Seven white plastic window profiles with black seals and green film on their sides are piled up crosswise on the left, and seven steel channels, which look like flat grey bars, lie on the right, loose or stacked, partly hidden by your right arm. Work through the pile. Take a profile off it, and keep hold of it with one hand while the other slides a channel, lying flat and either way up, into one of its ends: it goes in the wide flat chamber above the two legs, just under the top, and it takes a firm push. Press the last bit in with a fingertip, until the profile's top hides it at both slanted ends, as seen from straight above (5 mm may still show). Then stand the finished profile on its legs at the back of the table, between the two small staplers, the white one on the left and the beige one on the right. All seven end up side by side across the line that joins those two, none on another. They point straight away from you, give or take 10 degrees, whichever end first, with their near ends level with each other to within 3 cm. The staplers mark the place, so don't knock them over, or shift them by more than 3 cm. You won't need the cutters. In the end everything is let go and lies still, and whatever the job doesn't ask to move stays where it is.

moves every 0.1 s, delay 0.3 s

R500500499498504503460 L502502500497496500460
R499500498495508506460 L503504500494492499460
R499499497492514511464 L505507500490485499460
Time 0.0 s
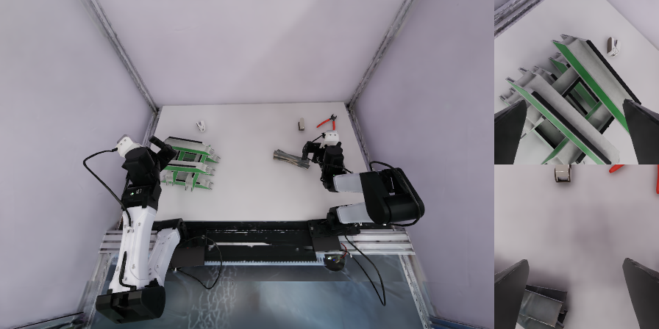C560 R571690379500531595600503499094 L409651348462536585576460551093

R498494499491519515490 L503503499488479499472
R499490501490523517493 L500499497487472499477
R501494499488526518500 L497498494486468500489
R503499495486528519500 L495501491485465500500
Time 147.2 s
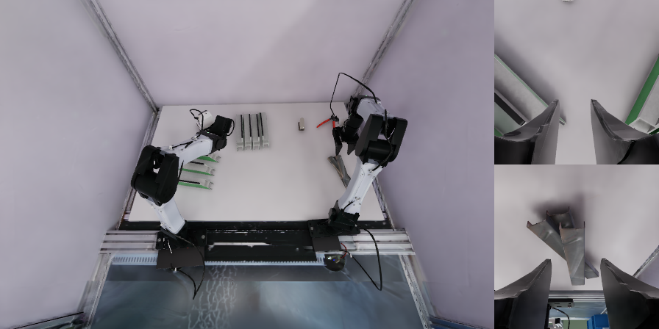C560 R604696376500600491600500503048 L449685386458560568578487561027

L450503429502466495500
L448504430502465496500
L446505429501465496500
L451507434500468498500
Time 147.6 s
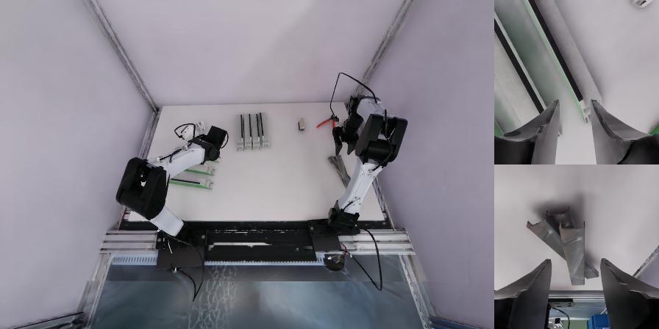C560 R604696376500600491600500503048 L439685370445562556558480579027

L457507439499473499500
L469511453496481502500
L477514463493487504500
L485516474490493505500
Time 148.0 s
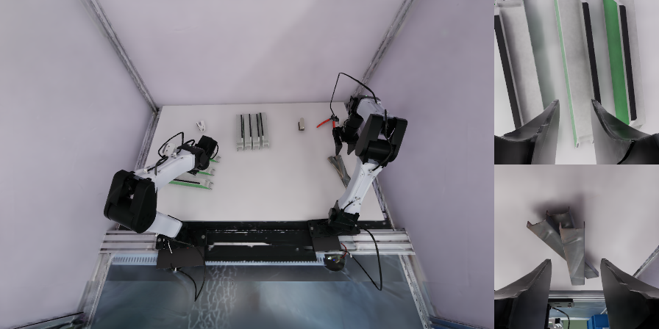C560 R604696376500600491600500503048 L425687354434565537528476593027

L489519479488496506500
L490515482490498506500
L492509484493499505500
L492502486495500503500
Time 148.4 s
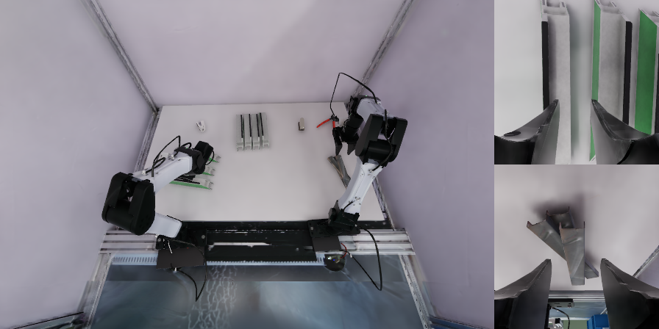C560 R604696376500600491600500503048 L420690347429566526516478596027

L492501486495500503500
L493501486495500504500
L493501486495501503500
L494501487496501503500
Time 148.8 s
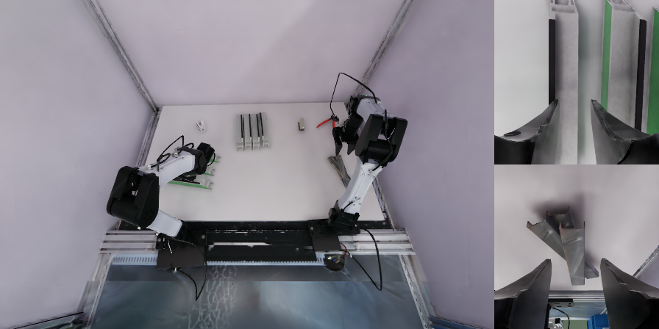C560 R604696376500600491600500503048 L420692346428566523514482597027

L495500491498501503500
L497497497
L499496500
L500498501
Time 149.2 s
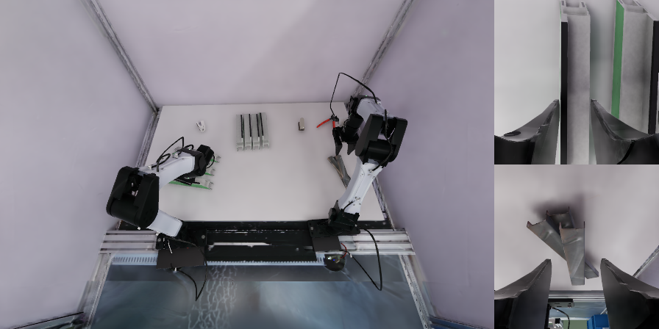C560 R604696376500600491600500503048 L419694343427565520515486598027

hold
hold
hold
hold
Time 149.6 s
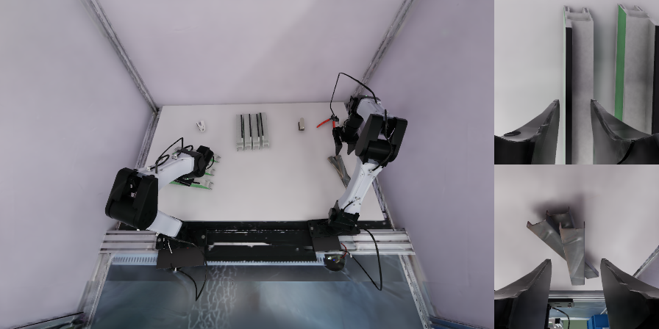C560 R604696376500600491600500503048 L418693342426564520515487598027

R498510497500498500500 L500502498495500501500
R497520495500497500500 L498504494490500503500
R497526494500497500500 L500507499489500503500
R498526495 L503509507491501502500
R499520499 L504512509494501501500
R499518501 L504515507496501501500
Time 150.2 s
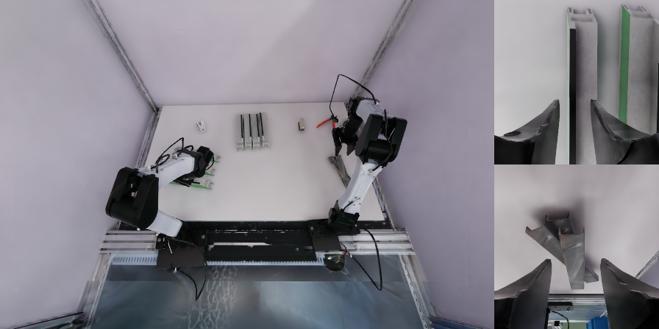C560 R604700375500600491600500504048 L417694340424563516515493599027

R498513499 L503516503496501501500
R498509498 L502516501496500501500
R498506497 L501511501
R497505495 L501508501
